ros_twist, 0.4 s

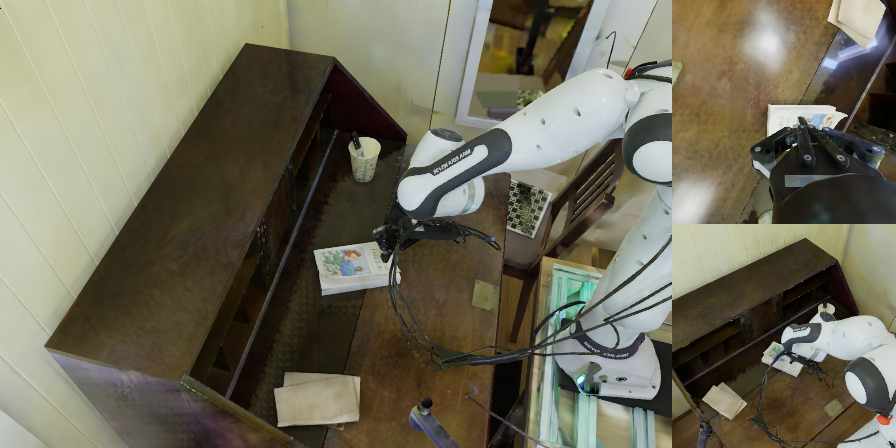R 488 -62 89, 24 26 -94, 81 49 34, 0. Camera 378 709 1137, 18 -61 -77, -96 -29 0

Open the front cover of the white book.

twist: {linear: {x: 0.024, y: 0.032, z: -0.007}, angular: {x: -0.16, y: 0.10, z: -0.05}}
gripper: {position: 0.000}
